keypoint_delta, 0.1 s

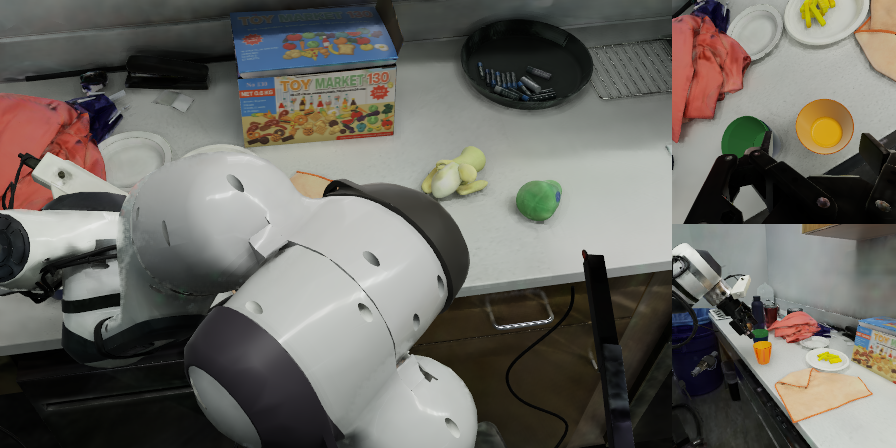R -335 878 684, 0 80 60, 88 29 -38, 88. Camera 1015, 0 76 65, 100 0 0

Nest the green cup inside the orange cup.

R476488528531528464452508476
